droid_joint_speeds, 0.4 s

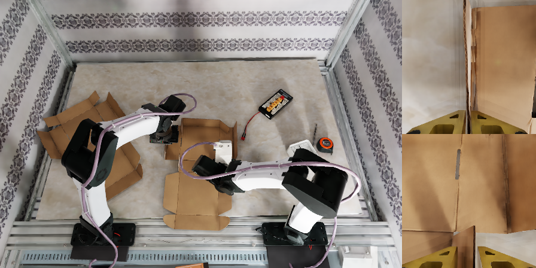R joints 60 93 41 -16 38 52, 239 -86 41, 68 -5 -73, 0 -100 6, 12. L joints -30 108 71 -42 -10 -30, 334 124 44, 26 6 -96, -3 -100 -7, 1. Camera -179 -23 966, 50 1 -87, 0 -100 -2

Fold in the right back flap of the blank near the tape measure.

[0.01, 0.01, 0.00, -0.01, 0.00, 0.02, 0.87, 0.00, -0.01, -0.02, 0.02, 0.01, 0.00, 1.00]
